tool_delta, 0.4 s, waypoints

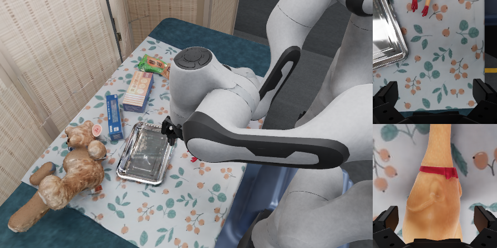R 109 918 608, 0 100 0, 72 -1 -69, 85. L 11 669 390, -2 100 0, 87 1 -49, 85. Camera 981, 1 81 58, 100 -1 0

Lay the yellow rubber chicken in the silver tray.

R500498521500500500500
